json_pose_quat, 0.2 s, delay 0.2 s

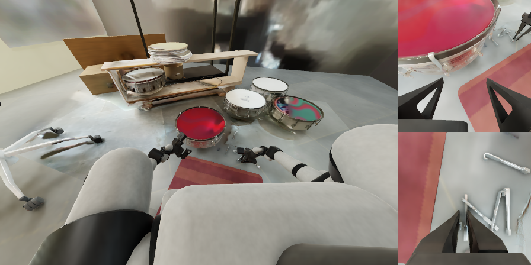R 461 -245 13, 4 42 -91, 99 -13 -1, 16. L 507 149 128, 51 -60 -62, -76 -65 0, 89. Base. Camera 64 64 739, 69 0 -73, -2 -100 -1
{"right": {"position": [0.461, -0.245, 0.013], "rotation": [0.148, -0.734, -0.644, -0.159], "gripper": 0.016}, "left": {"position": [0.507, 0.149, 0.128], "rotation": [0.185, 0.816, -0.376, 0.397], "gripper": 0.089}, "base": [0.000, 0.000, 0.000]}

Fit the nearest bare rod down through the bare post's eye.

{"right": {"position": [0.463, -0.245, 0.013], "rotation": [0.148, -0.734, -0.644, -0.158], "gripper": 0.018}, "left": {"position": [0.506, 0.150, 0.128]}}
